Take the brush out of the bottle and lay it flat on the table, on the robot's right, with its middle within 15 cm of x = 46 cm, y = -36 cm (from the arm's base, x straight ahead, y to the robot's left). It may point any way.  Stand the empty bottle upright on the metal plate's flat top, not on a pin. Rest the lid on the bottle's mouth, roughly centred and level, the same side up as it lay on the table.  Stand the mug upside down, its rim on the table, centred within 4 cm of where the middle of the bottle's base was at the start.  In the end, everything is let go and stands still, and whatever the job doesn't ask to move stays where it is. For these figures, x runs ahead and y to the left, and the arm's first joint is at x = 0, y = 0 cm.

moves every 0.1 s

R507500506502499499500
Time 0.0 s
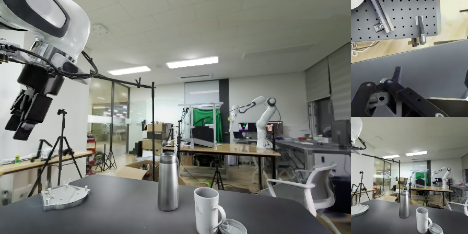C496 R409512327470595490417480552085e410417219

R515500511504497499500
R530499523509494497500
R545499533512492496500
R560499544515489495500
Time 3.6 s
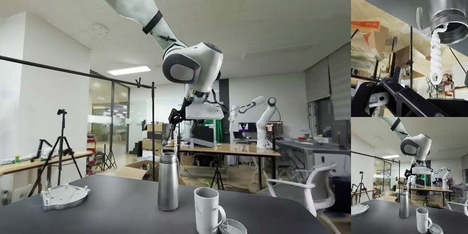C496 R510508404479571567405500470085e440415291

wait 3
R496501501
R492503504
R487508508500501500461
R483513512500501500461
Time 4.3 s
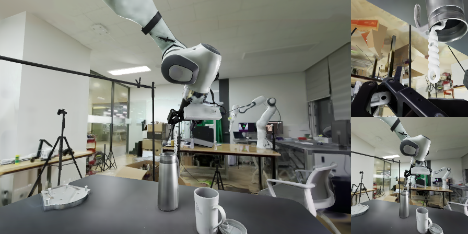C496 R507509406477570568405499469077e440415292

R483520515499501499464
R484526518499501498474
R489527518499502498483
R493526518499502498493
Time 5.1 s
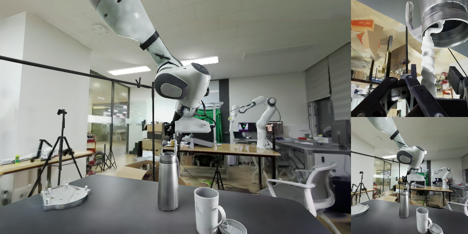C496 R500519415476570567405498469045e440419299

R503508509499502497500
R503505506500502497500
R503503504500502497460
R503502503500502497460
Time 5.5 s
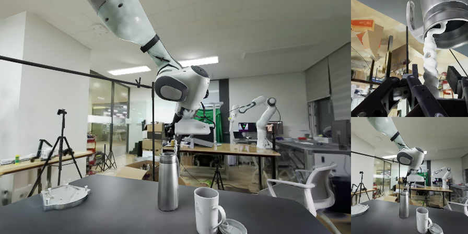C496 R500521416476570568405498469037e441420300

R503502502499501497460
R502502502499501497469
R501502502499501497478
R501502501499501498479
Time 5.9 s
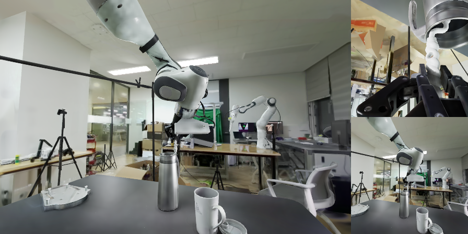C496 R501521417478570568405500470022e440420301

R501502500499500499479
R502502498499500500479
R502502498
R502502498
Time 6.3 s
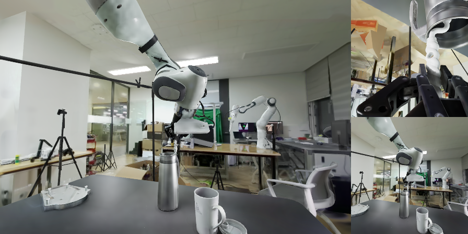C496 R501521417479571568405500470022e440420301

R501502498
R500502499
R500502499
R500502499
R500502499
R500502499
R500502499
R499502499
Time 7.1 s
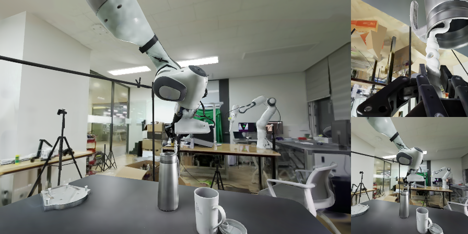C496 R501521417479571568405500470022e440420301

R499502499
R499502499
R498493500
R496484501
R495472502
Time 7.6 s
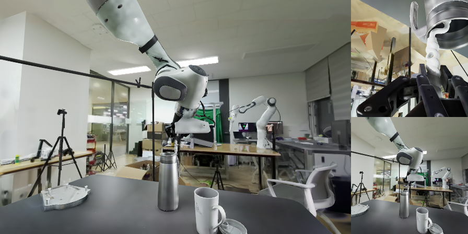C496 R501520417479572567405500470022e440420301

R493461503
R493445503
R492432501
R491423499503500502490
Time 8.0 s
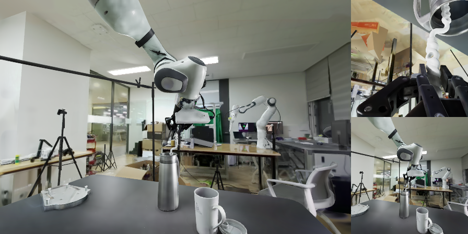C496 R502510419480573566405501470022e439418298

R490418497503500502490
R489417496503500502490
R490417495502500502490
R490418495502500502490
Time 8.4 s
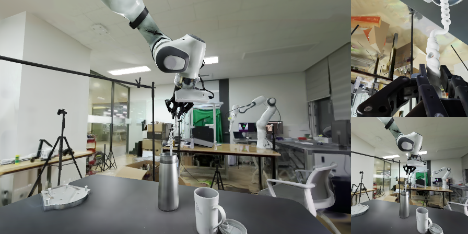C496 R502490419481572566404502470022e437414291

R491420495
R491421496
R491421496
R491421496
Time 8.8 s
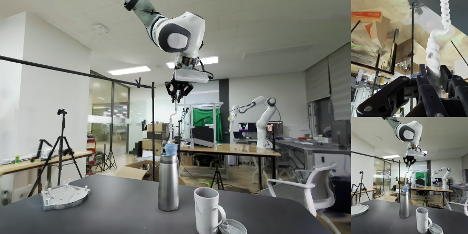C496 R502470419481572567404502471022e437412286

R491421495
R495440475496495499490
R499460455490492495490
R503486435485488492490
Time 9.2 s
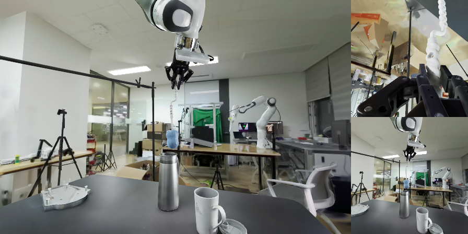C496 R502457413480577561406503466021e437410282

R505504425483487491490
R503516421483486490490
R501523420483484489490
R498528418483482489490
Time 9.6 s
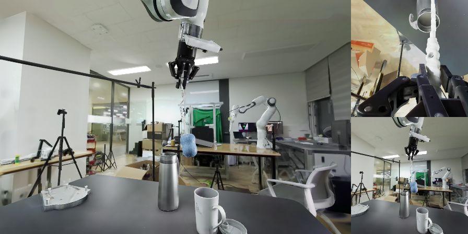C496 R507464391484590540411505455021e437409277

R496529417483482490490
R495529418484482490490
R495528418484482490490
R493526424486482491490
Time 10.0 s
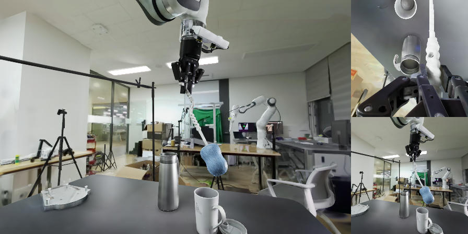C496 R511475369491598517419503441021e435407270

R492524429487483492490
R490519440490485493490
R489515449492486494490
R487509462495488496490
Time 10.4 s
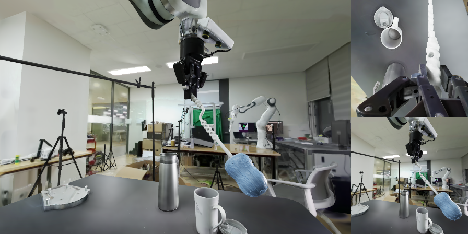C496 R513484352498600501426499432021e434406263

R487505471498490497490
R487500482500493498490
R488496489502494499490
R488494494503495499490
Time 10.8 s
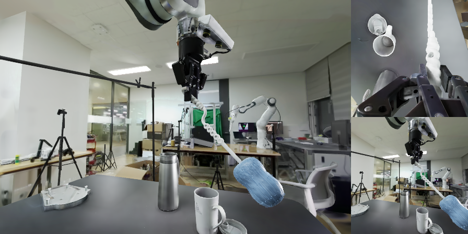C496 R513486346499600497429497430021e433406260

R489493497504496499490
R489493497504496499490
R490493498504496499490
R492494498504497499490
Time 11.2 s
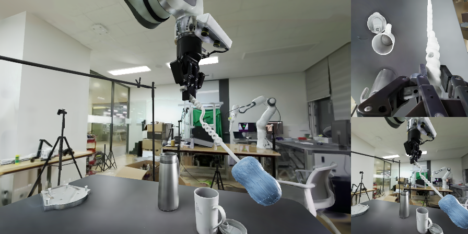C496 R511485346500600498430498428021e432406258

R495495498503498499490
R498498499
hold
R501502501
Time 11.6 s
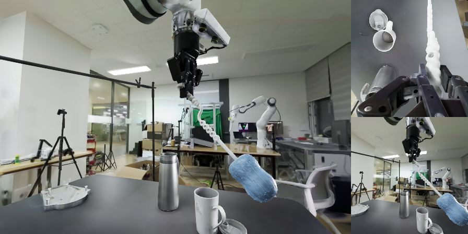C496 R510484345500600500432501427021e431406255

R502502502
R502501502
R502500502
R502500502
R502500502
R502500502
R502500502
R502500502
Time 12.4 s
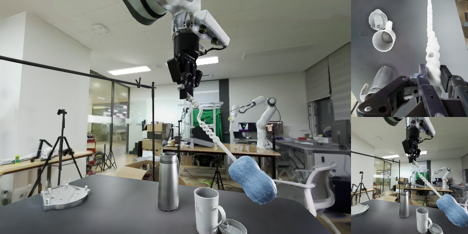C496 R509485345500600500432500427021e431406255

R502499502
R502498502
R501498501
hold
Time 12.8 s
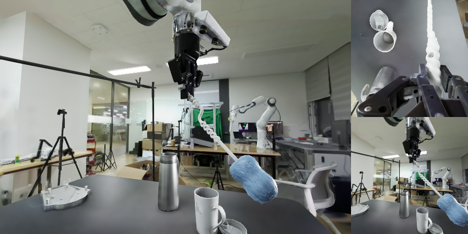C496 R510484346501600500432500427021e431406256

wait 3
R500509498499499499490
R501518498497498497490
R503537496494496492490
R504553496492495489490
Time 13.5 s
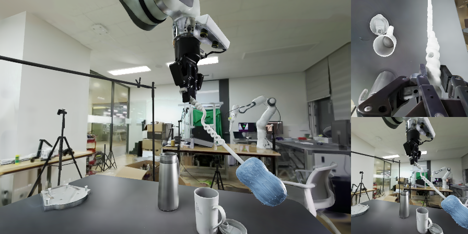C496 R512489345505600496433500425021e431406258

R504572495490494485490
R504583494489493483490
R504589493489493481490
R503590492489492481490
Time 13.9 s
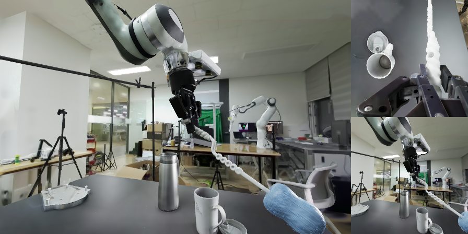C496 R515511344524596484440502420021e433407265

R504590491489492481490
R504589492489492481490
R505589492489493481490
R505590494490493481490
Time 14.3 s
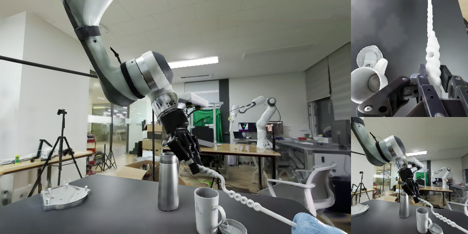C496 R517537341545585474448502415021e436410279

R505591495490493482490
R505592496490493483490
R504586498492494485490
R505580502493495487490
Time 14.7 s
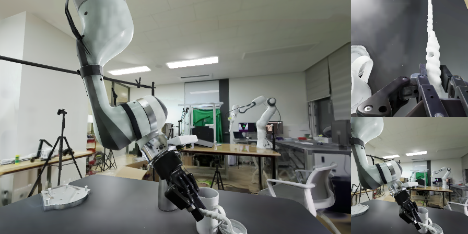C496 R518562338561573469455499411021e441420300

R506567505496497490490
R507558506498498492490
R506544506500499495490
R505533506501499497490
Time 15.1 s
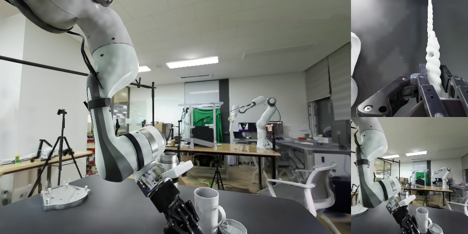C496 R519579338566567467457498410021e442433315

R504525505
R502521505
R501518504
R500518503
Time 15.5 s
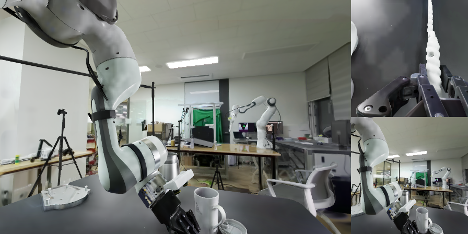C496 R520586339567566467458497409021e443438320

R499513502
R499508502
R498504502
R497502502503500500490
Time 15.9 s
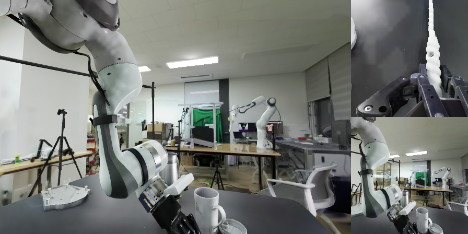C496 R521588339568566467458498409021e444441322

R497501501503501500490
R497501501503501500490
R497500500
R497500500
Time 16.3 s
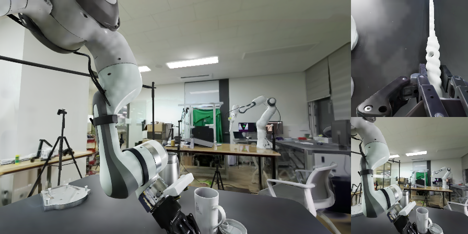C496 R521589340568566468457500410021e444441322

R497500499
R498499498
R498499497
R499499497
